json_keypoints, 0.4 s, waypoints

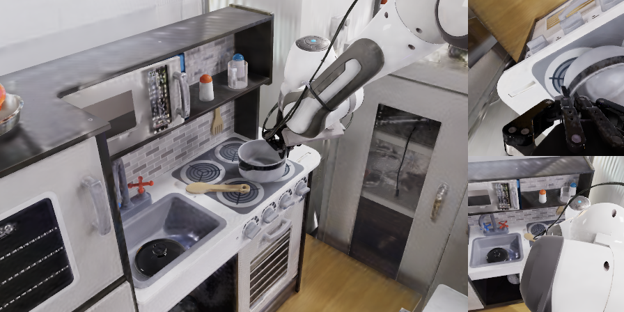R 625 -278 120, 26 -16 -95, 53 85 0, 7. Camera 82 531 737, 56 -63 -54, -75 -66 -1
{"arm": {"points": [593.8, -258.7, 234.1, 617.4, -289.9, 119.8, 631.8, -266.8, 119.7]}}

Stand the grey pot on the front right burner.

{"arm": {"points": [586.7, -279.0, 253.3, 612.1, -307.1, 138.9, 622.7, -290.1, 138.9]}}
